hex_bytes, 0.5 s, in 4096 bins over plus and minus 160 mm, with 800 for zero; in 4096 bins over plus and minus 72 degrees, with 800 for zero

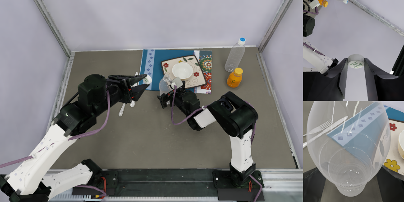R 29 888 566, -58 13 80, 81 0 59, 85. L -57 567 408, 60 30 74, -16 -86 48, 29. Camera 959, -4 86 50, 100 5 0

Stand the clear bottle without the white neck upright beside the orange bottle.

7E78067FF7FF7F47F84E1800800800800800800CBB
